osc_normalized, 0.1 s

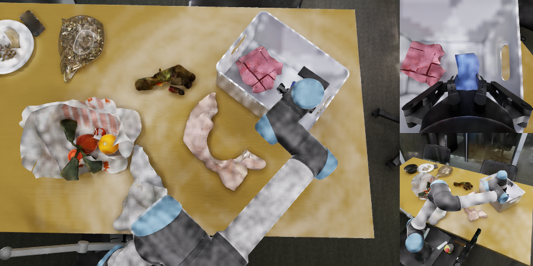R 749 -378 118, 26 -16 -95, -48 -88 2, 48. Camera 420 -98 1050, 17 2 -99, 16 -99 1

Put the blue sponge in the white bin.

[0.000, -0.001, -0.049, 0.000, 0.000, 0.000, 0.80]
